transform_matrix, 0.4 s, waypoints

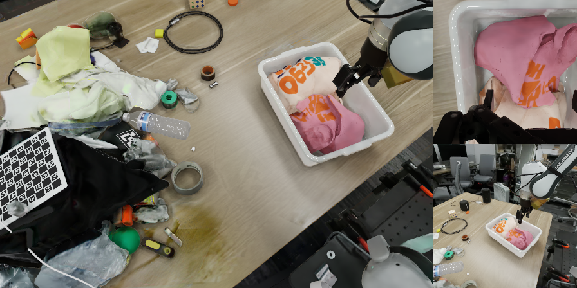R 438 -31 197, -2 0 -100, 20 98 -1, 86. Camera 245 499 794, 38 -25 -89, -55 -84 0
matrix: -0.980 0.198 -0.017 0.438 0.198 0.980 -0.002 -0.031 0.016 -0.006 -1.000 0.197; gripper: 0.086

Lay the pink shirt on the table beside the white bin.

matrix: -0.978 0.210 -0.008 0.445 0.210 0.978 0.003 -0.029 0.008 0.001 -1.000 0.197
